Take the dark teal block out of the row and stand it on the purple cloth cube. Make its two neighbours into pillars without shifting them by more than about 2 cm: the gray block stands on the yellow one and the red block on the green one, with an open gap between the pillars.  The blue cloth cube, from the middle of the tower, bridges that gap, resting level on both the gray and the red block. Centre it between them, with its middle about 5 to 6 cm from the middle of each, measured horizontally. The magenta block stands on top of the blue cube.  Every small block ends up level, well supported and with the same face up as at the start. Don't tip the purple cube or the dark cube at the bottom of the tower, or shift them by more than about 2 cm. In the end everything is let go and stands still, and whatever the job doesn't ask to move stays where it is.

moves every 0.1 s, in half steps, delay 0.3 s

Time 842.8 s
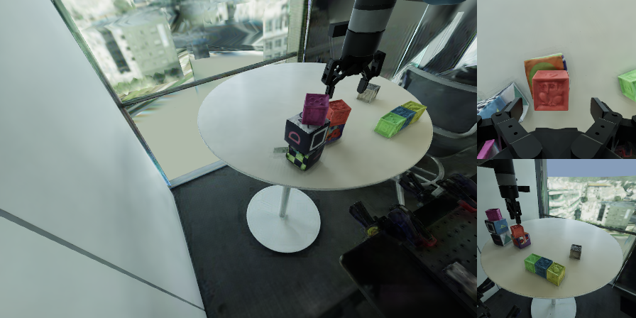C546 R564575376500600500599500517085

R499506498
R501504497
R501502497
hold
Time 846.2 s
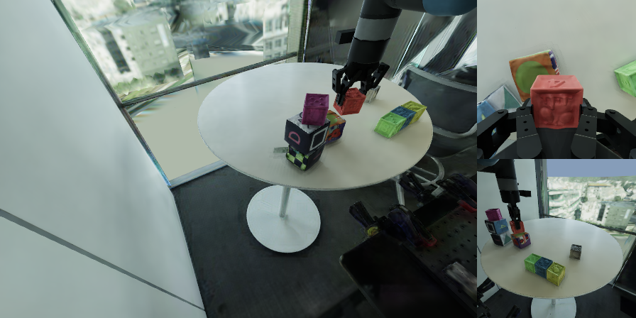C546 R570579375500600499600500509046

R500492504
R499496503
hold
hold
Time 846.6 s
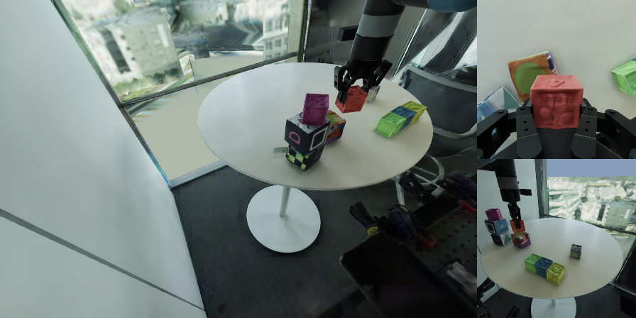C546 R570577376500600500600500508046

hold
R510506501500506500490
R536512509500526500490
R573520517500552500490
R615532522500584500490
R653540523498610501490
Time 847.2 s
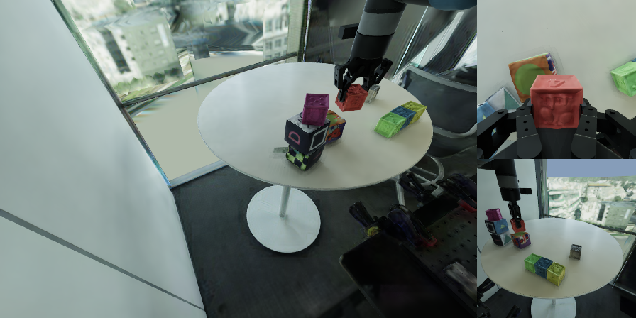C546 R571577376500600500600500506046

R679548520498630501490
R688550512498638501490
R683548503498636501490
R662544495498620501490
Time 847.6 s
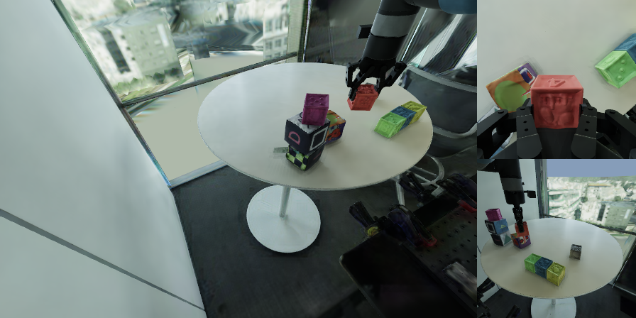C546 R585580380500600501596500471045

R624534490498594501490
R580524490500562500490
R546516491500536500490
R524512493500520500490
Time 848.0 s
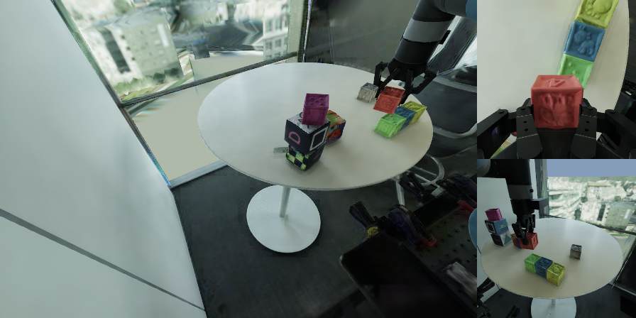C546 R606585381500600500567500425045

R510508494498510501490
R504506495
R501506495
R500504496
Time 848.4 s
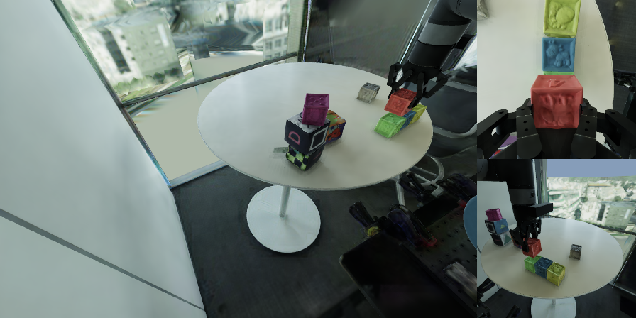C546 R612587380500600501554500416046

R500504496
hold
hold
hold
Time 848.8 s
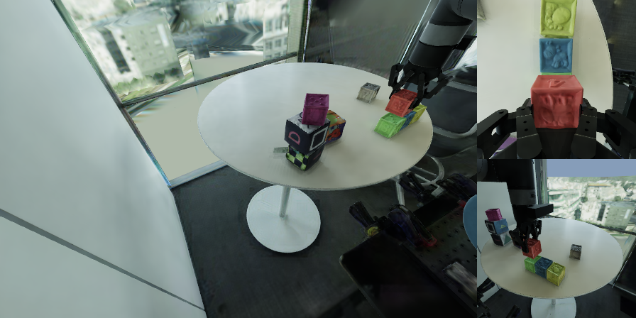C546 R612587380500600500553500415046

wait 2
R495502499
R491506496
R491514496
R492524498
R495530499
R496536500
R496532500
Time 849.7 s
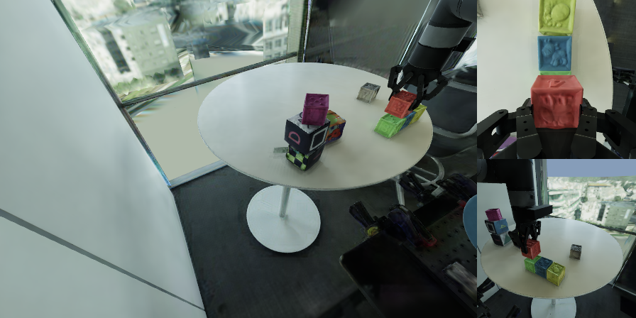C546 R612588379499600500553500415046

R497528499
R497520499
R497516499
R498510501500498500526
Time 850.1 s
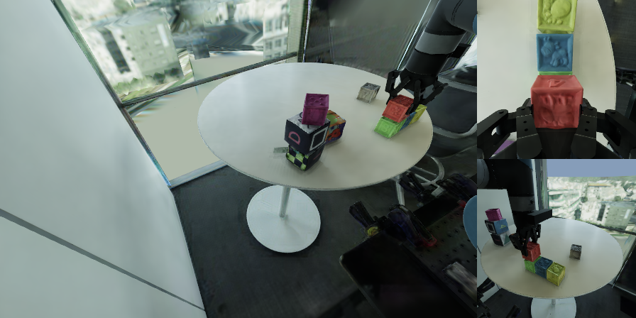C546 R611592379499600500553500415046

R498506501500498500526
R498504501500498500526
R498502501500498500526
R498478501500500500526
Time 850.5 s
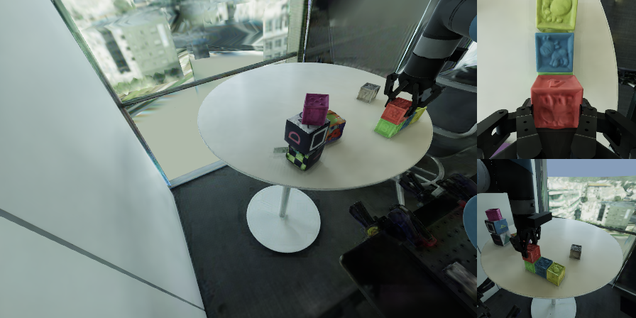C546 R611594379499600500554500416046

R498456501500500500511
R514428512495500508500
R530406524491500512500
R542410531492500514500
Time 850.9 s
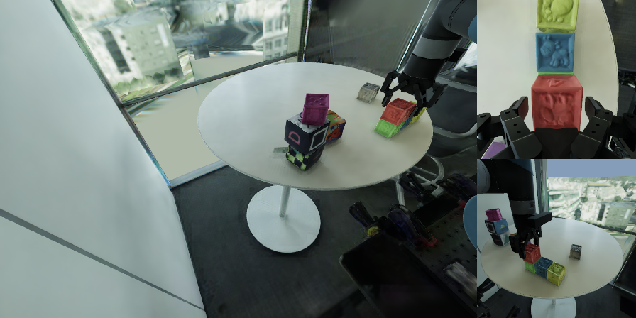C546 R611593379499600500554500416071

R547422533492502514500
R539444526494502510500
R527464519497502506500
R516478511
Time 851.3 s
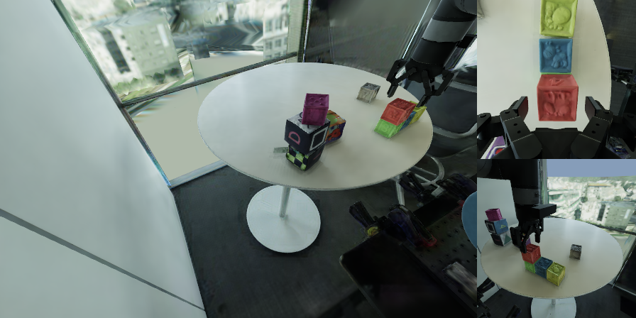C546 R614584381495600496554499416072

R510486508
R506492506
R505494504
R504494502
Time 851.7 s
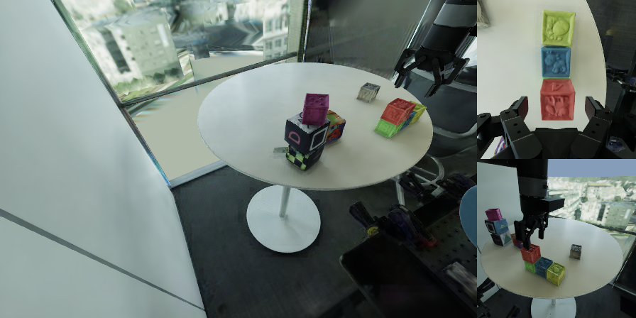C546 R617580383492600494554499416072

R503496501
hold
hold
hold
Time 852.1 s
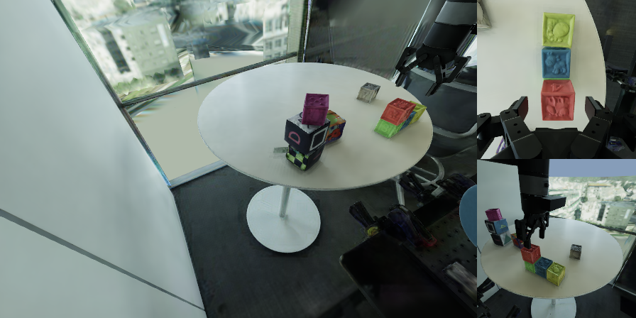C546 R618579384492599494554500416072

hold
R515536514495500508500
R546606535487500522500
R562642542484502528500
R555628537485502525500
R540592525490502518500
R523554512494500510500
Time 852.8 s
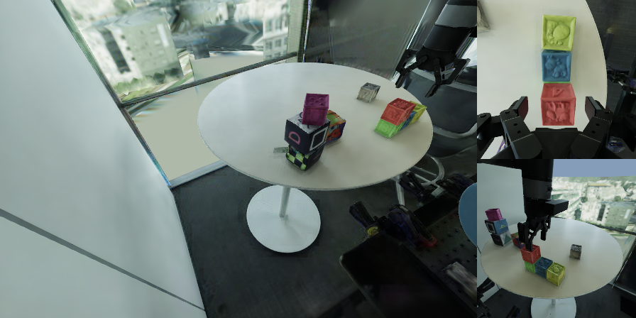C546 R621586386487599491554500416072

R511528507496500505500
R505516504
R501510502
R501506502
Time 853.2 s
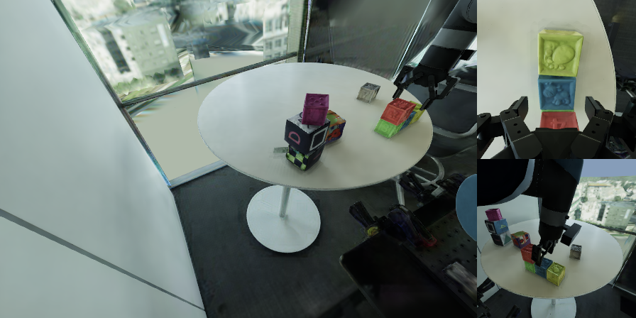C546 R625596389480597488553500415072

hold
hold
hold
hold
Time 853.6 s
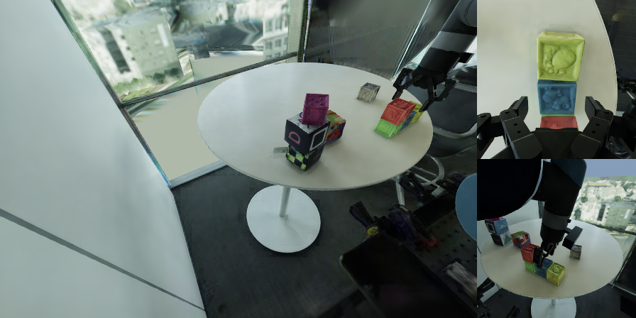C546 R626597389480597486553499415072

hold
R499508498
R496518498
R495528496
R491536493
R490542492
R488544491
